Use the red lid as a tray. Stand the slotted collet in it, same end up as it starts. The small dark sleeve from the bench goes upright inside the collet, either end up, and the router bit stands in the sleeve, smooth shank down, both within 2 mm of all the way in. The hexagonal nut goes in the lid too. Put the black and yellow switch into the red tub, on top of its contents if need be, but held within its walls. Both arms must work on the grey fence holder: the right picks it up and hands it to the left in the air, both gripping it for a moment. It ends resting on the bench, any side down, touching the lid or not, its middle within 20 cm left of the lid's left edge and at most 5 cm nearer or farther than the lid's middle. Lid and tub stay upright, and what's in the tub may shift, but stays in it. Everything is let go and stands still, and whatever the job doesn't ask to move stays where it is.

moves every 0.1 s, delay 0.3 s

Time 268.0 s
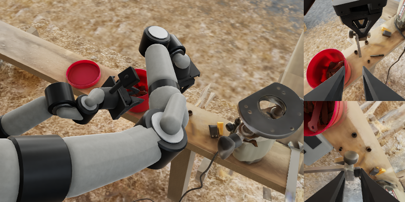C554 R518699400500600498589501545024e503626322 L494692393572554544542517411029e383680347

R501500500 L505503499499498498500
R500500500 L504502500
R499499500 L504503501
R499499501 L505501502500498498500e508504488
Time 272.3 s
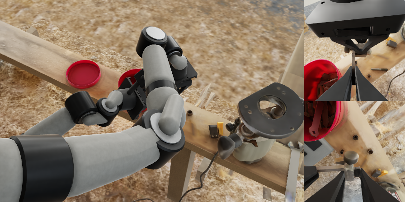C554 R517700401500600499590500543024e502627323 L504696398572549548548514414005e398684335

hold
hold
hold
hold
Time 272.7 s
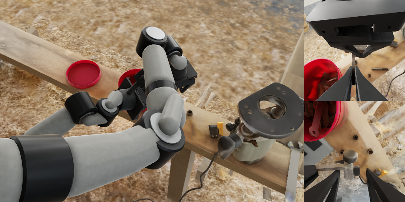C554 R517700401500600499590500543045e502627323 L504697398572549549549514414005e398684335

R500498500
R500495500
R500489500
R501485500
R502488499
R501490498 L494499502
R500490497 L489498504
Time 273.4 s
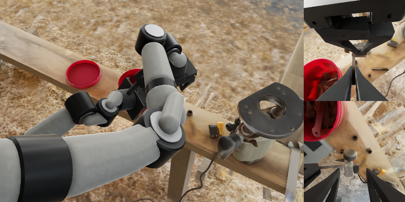C554 R517697401501600500590499543045e502626323 L504697398572549549549514414005e397684335

R500489498 L486497505
R501488499 L485497505
R500491499 L489498503
R502494498499499500500 L488499505
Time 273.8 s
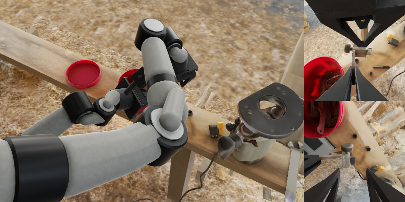C554 R517693401501600500590499543045e503623323 L502697399571550549549515414005e396685335

R504497496499497500500 L488498505
R505497495499496500500 L486498507
R505497496499496500500 L486499506499500499495
R504497497499496500500 L486499506
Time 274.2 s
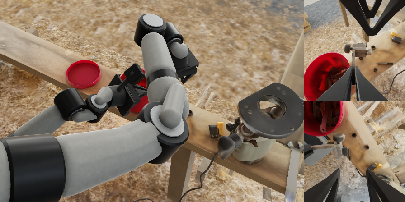C554 R517689401501600500590499544045e503621322 L497696400571550549549515414005e392685335

R504497497499496499500 L487499506
R505497496499496499500 L487498506
R505497496500496499500 L487498506
R506497497500496499500 L488499506499500499495
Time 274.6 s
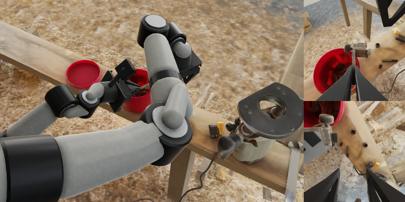C554 R519688400502600499588499548045e505619321 L491695403572550549549514414005e388686335

R506499496499496499500e502492497 L488500506
R506500496499496499500e501492497 L486500507
R507499497500496499500 L487499507
R510499496499496498500 L487499507
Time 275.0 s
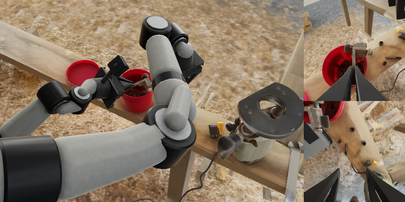C554 R520688399503600498585498553045e506618319 L486695406572550549549513414005e385686336

R508500495499496498500 L488499507499501499495
R506499497499495498500 L488498507
R509499496499496499500 L487498507
R508500497500496498500 L488499506
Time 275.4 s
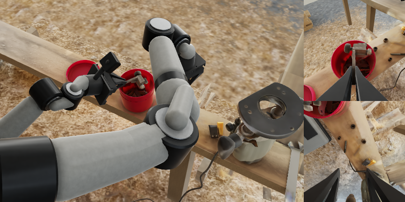C554 R521688398504600497582498557045e506616318 L481695409572550549549513414005e381686336

R508500496500496498500 L488500506
R507501496499495498500 L488499507500500498495
R507502496499495498500 L489498507
R507501497499495498500 L489499507e489498504
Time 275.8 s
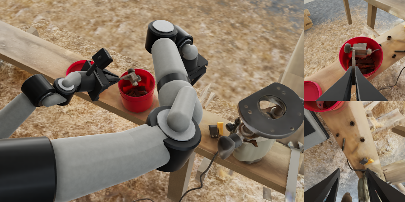C554 R523688396505600497579497561045e507615316 L476695412572551548549512414005e378686336

R508501497499495498500 L489499507e488497505
R508501496499495498500 L487498509
R508501495499496498500 L488496509500500499495
R507501496499496498505 L490497507
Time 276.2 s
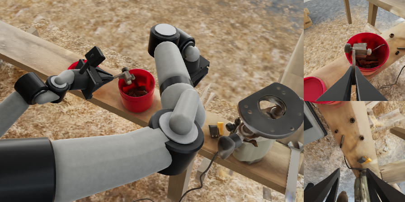C554 R525688396507600497575496567045e508615315 L471697414572551547549510413005e374686336

R506502497499495498505 L489499507
R506502497500495498500 L488499508
R506502497500495498500 L489499506
R507503496499495498500 L489499507501500498495
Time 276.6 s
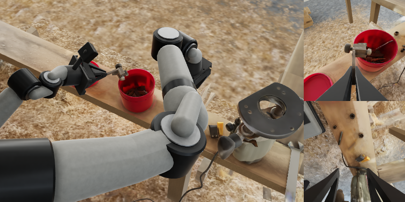C554 R527689394509600496571496571048e509614313 L466696418572551547550510414005e371685337

R507504496499495498500 L489499507
R507504497499496498500 L489500507e489497503
R507503497499496498500 L489499507e489496504
R506505496499495498500 L488500509500500499495
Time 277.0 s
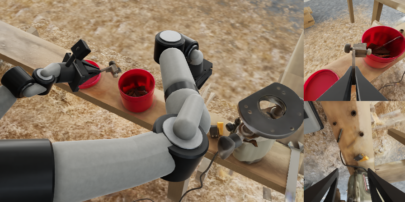C554 R528690393511599496566496575049e510614312 L460697421572550548550509414005e368685337

R507505496499495498500 L488501509
R508505496499496498500 L490501507
R506506496500496498500 L489502506
R506506496500495498500 L488502507
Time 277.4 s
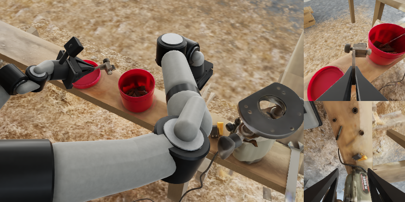C554 R530691393512599496562496579049e510614311 L456697424573549548551509414005e365684337

R507507495499495498500 L488502507
R506506496499495498500 L489503507
R506506496499496498500 L489502507500501499495e491496503
R506506496499496498500 L489502507e490496504
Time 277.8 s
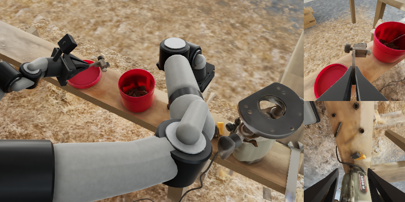C554 R531692392514599496557495582049e511614310 L451697427573549548550508414005e363684337

R506506497499495498500 L488502509
R506507496499495498500 L488502508500500499495
R506507495499496498500 L489502508
R506507495499496498500 L489502508
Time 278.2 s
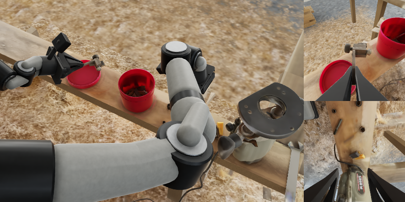C554 R532693391516599496552495585049e511614309 L446699430573549547550508414005e360683338

R506507496499495498500 L489502507
R506506497499495498500 L488502507
R506506496499496499500 L489503507500500499495
R506507496499496499500 L489503507
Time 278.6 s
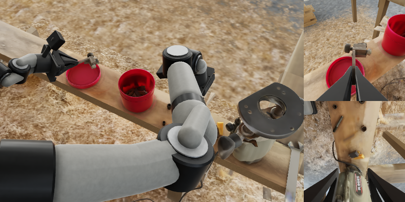C554 R533695390518598497546495588049e511615308 L441700433573549547550507414005e358682338

R508507495499496498500 L489502507e493496503
R507507495499496498500 L488502508500501499495e492496503
R506507495499496498500 L487503509
R507507495499495498500 L488502508
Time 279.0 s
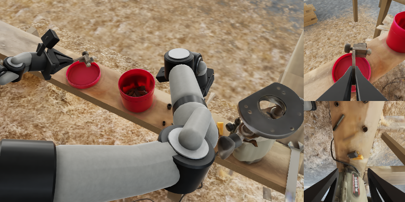C554 R534697390519598497541495591049e512615308 L437702436574549547551506414005e357682338

R507508495499495498500 L490502507
R507507495499496498500 L489502508500500498495
R506507495499496498500 L489502508
R506507496499496498500 L489501508
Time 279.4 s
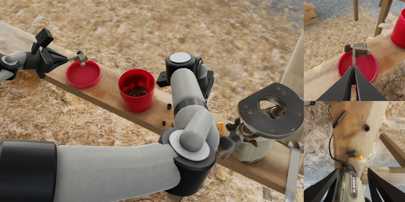C554 R535698389521598498535495594049e512615307 L432704439574549546551505414005e355681339

R507507496499496498500 L490502507
R506508495499495498500 L488502508
R506508495499495498500 L488503508
R506508495499496499500 L489502508
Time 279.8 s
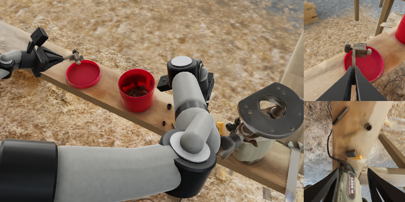C554 R536700388523597498530495595049e512616306 L427706442574549546551504414005e354680339

R506507496499496499500 L489502508500501499495
R506507495499496498500 L489501509
R506506495499496498500 L489500510
R505507495499495498504 L490500509
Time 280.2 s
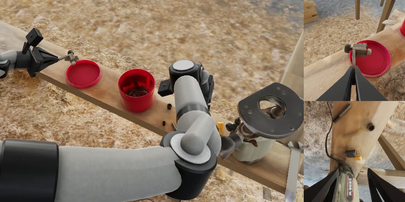C554 R537702388524597499524495597049e512616306 L422709444574549546551503414005e353680339

R506507496499495498500 L490501509
R506508495499496498500 L490502509500500498495
R506508495499496498500 L490501510
R505508495499495499500 L490500510
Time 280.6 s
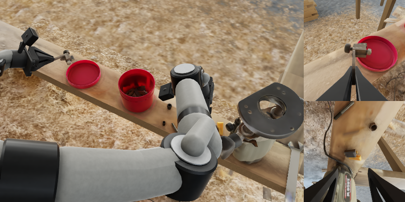C554 R538704387526596500517495598051e513617305 L417712447574549545551502414005e353679340

R506508495498496499500 L491500509
R507507495498496498500 L490501510
R505507496499496498500 L490501509
R502508497499495499500 L490502509
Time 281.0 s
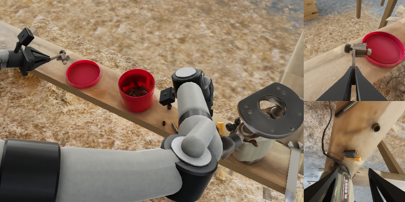C554 R539706386528596501512496599052e513617305 L413715450575549545551501414005e353678342

R503509496499494499500 L492504508
R504509496499494498500 L493505507
R504509496499495498500 L495504506
R505508496499496498500 L496503506
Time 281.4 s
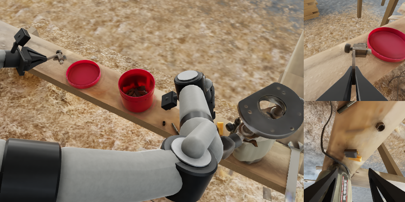C554 R541708386529596501506497600052e513618305 L409718452575549545551501414005e353677344

R504507496499496499500 L496502506
R502507497499496499500 L498502505501501499495
R503507497499497499500 L499502504
R503506497 L500501503
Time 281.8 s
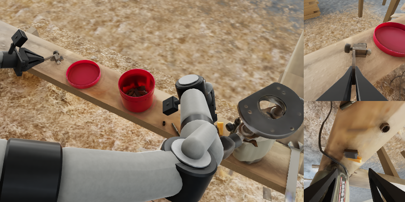C554 R542710385531595503500497600052e513618305 L405721454575549546552501414005e353677345

R503507497499497499500 L502500502
R503507498499496499500 L503500501
R502508497499497499500 L503500500
R501509498499497499500 L503501500
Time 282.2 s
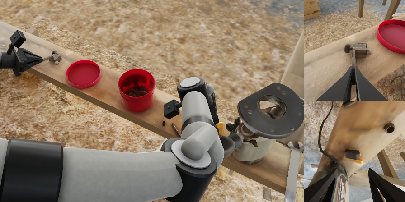C554 R543711384532595503497498600052e513619305 L404722456575548546552501414005e354676347

R500508499499497499500 L503502500
R500508499499497500500 L502502499
R500508499499497500500 L502503499
R500508499499497499500 L502504499
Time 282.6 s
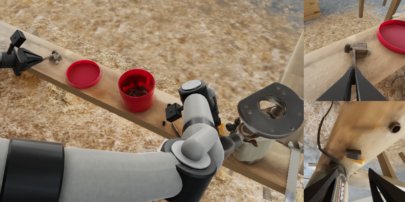C554 R544713383533594503494499600052e513620305 L404722456575547546552501414005e354676347

R500507500500496499500 L502504498
R499507501500496500500 L501505498
R501508499499497500500 L501505498
R501508499499497499500 L501505498
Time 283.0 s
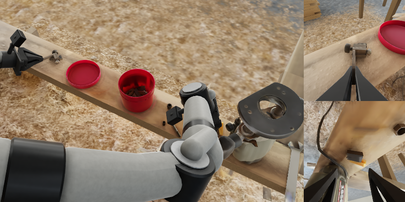C554 R545715383534594504491499600052e512621305 L404722457575547546552501414005e355676347

R499506500 L501504498
R498504500 L502504498499501500525
R498503500 L502504498499501500525
R499503500 L502503498500501500519
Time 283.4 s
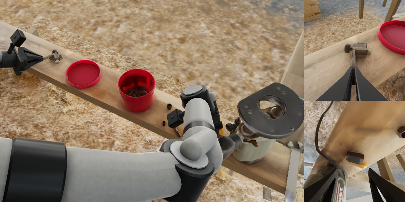C554 R546717383535594504488500599052e512622306 L404722457575547546551501414005e355676348

R499503499
R499503500
R499503500
hold
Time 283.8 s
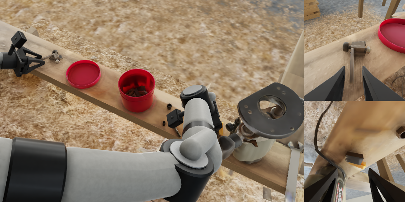C554 R546717383535594504488500599052e512622306 L404724457576547545551501414029e355676348

hold
hold
hold
hold
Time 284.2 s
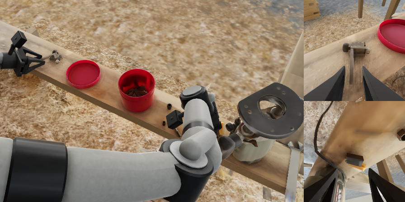C554 R545718383535594504487500599052e512623306 L404723457576547545551501414029e355676348

R502507502500503500500
R504512503500506500500
R502515503500506501500
R501507503500504500500
R502505502
R503505501
R503506500500502500500
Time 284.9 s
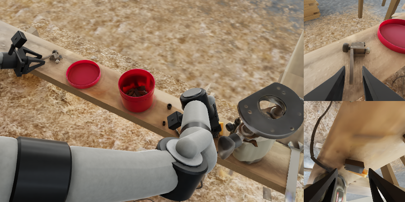C554 R546723384534594502492501600052e510626309 L404723457576547545551501414029e355676348

R503506500
R502504502501502500500
R501503501
R501503501
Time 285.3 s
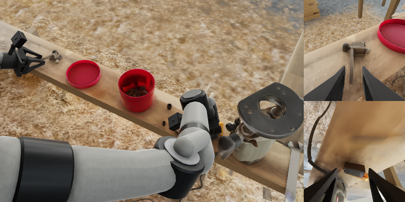C554 R547725384535594501494501600052e509628310 L404723457576547545551501414029e355676348

R503503502
R503502501500501500460
R500501501500501501460
R499500501500500501462
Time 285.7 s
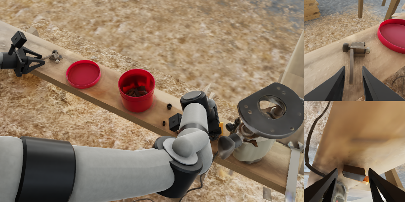C554 R548727384535594501495501600052e509629311 L404723457576547545551501414029e355676348

R499500500500500500466
R499500500500500500466
R500499500500501500466
hold
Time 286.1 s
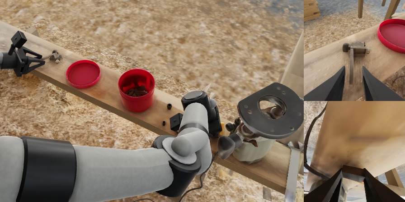C554 R548727384535594501495501600034e508629312 L404724457576547545551501414029e355676348

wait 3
R499494501 L500499500
R496489502 L500498500
R493485503 L500497500
R499484502500500500490 L499498500
R499485502500500501490 L499497501
R494488502499500503490 L499496501
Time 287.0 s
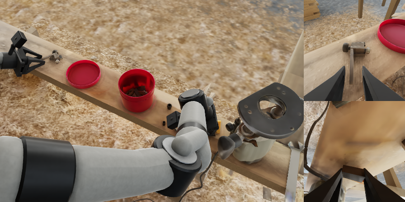C554 R545726385534594502495500600034e509629311 L404724457576547545551501414029e355676348

R490488504499500503490 L499496500
R490488505499499503490 L499497500
R490487505500499503490 L497498500
R491488504500499503490 L497498500
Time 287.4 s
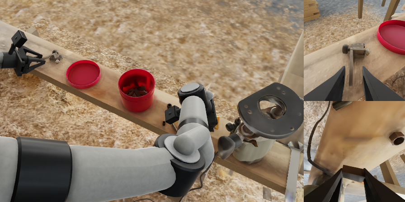C554 R543721387532595502495500600034e510626310 L405723457576547545550502414029e355676348

R491488504499499503490 L497497501
R491490503499499503490 L497497501
R489490505499499503490 L497496500
R488490506499499503490 L498496499499500500500
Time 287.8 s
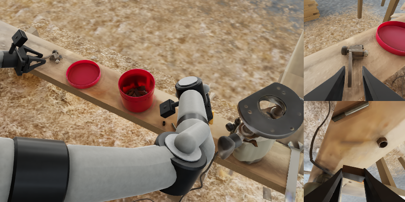C554 R539717389528596502494500600034e510624310 L406722456576547545550502413029e355676348

R488489506500499503490 L498496500
R486489508500499504490 L498496500
R487489508500499503490 L499495500500501500500
R488489507500499503490 L498496499
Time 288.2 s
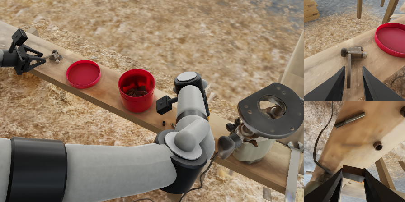C554 R535715390524597500494501600034e510623311 L406721456576547544550501413029e354676347

R490492505 L497497500
R490491506500499502490 L498496500500501500507
R488491507499499503490 L499496499499502500507
R485490510500499504490 L500494498
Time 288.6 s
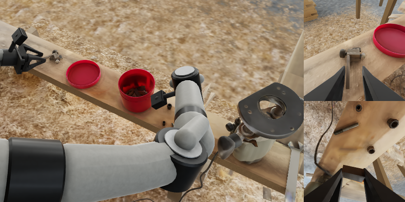C554 R531712391520598500493501600034e510621311 L406719455577547543548501412029e354676347

R484489511500498504490 L501493498500502500500
R485490508500498503490 L501493499
R485490508500499503490 L500496498500502500500
R484490509500499504490 L501495498500503500500
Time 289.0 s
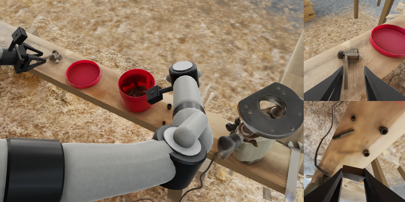C554 R527710393517599500493501600034e510621312 L407718455578547541546501411035e353675347

R489492507 L500496499
R489492507500499502490 L501496499500502500509
R487492507500498503490 L503496498500503500509
R483490510500498504490 L504495497500504500505
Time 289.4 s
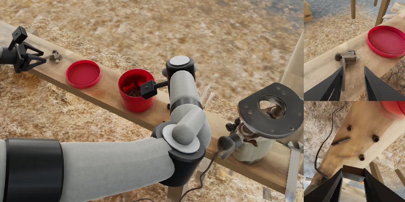C554 R523707396512599500492501600034e509620313 L408717453579548538543501410035e352675348

R483490510500498504490 L505496496500504500500
R483490509500498503490 L505496496500504500500
R485491508500499503490 L506495496500505500500
R484490509500499504490 L506495497501505499500
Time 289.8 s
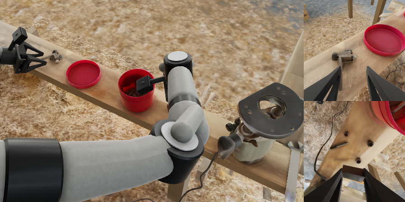C554 R519706398509600499491501600034e508620314 L408717452581548534539500408043e352674348

R488492507500499503490 L504495500501503499500
R489493507500499502490 L503496499500503500505
R488493507499499503490 L503498497500503500505
R484492509500498504490 L504498497500504500500
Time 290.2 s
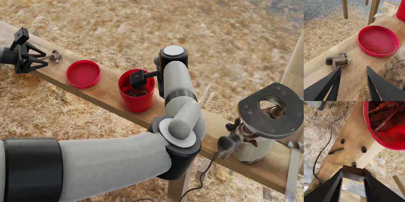C554 R513703400504600499490501600034e508620315 L411716450583548529533500406043e351674349

R484492509500498503490 L505497497500504500500
R485493507499499503490 L505497497500504500500
R485492509500499504490 L504496497501504500500
R486492509500499504490 L504497497501505500500
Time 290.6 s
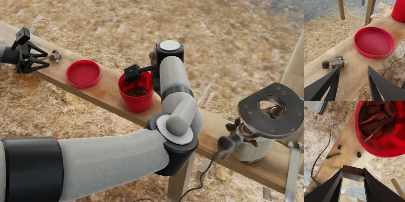C554 R508702403501600499488501599034e506620317 L412716449584548525528500404047e351673349

R491495505 L502498499500503500500
R489496505500499502490 L503498499500503500500
R486495506500499503490 L504498498500503500500
R484495508499499504490 L505498497500504500500
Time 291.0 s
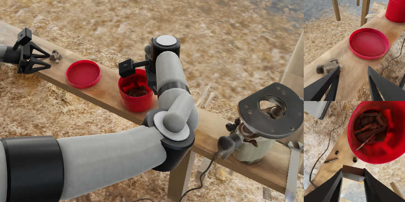C554 R504700405497600499488501599034e505621319 L414715447586547520523500403047e351673350

R484495508499499504490 L504499497500504500500
R483496508500498504490 L504498497500504500500
R483497507500498504490 L504498497501504500500
R485497506499499503490 L504498498501504500500
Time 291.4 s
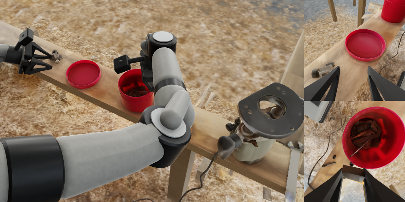C554 R499698408493600499487501599034e504621321 L416715446587547516518499402047e351672351

R489498504 L503499499
R489499504499499503490 L503499499500502501500
R490499504500499503490 L504499499500503501500
R490500503 L504499499
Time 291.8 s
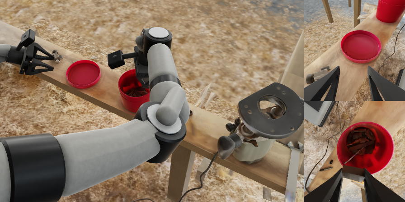C554 R494697410490599498486500599034e502622323 L418715444588547511513499401047e351671352

R488501504499499502490 L502499500501502500500
R488500505e493497507 L502499499
R491500504500499502490 L503499499500502500500
R493498504 L503499499
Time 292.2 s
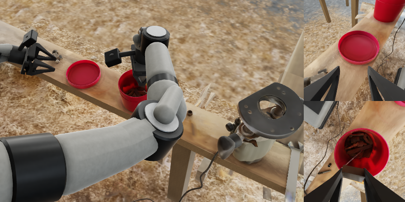C554 R491697412488599498485500599034e501622325 L419715443588547508510499400047e352671353

R493498504500499502490 L503499499500502500500
R493498504 L502499499
R493498504 L502499500
R493498504 L502499500501502500500
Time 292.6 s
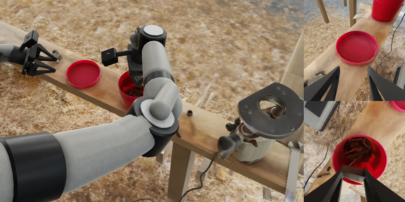C554 R489698412486599496485502599034e499622326 L420715442588547506508499400047e352671354

R493498504501499502490 L503499499
R494499504 L503498500
R494500503e495496505 L503498500500501500500
R493500502500499502490e494496505 L503499499
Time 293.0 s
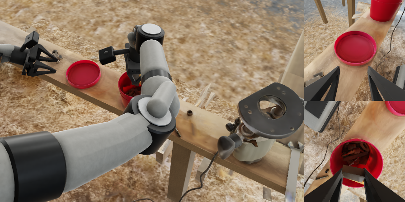C554 R487698414485599497485501599034e498623328 L421716442588547505505500400047e352671354

R492498504 L504498499500502500500
R493496506 L502500499
R494496505 L502499500
R497496504
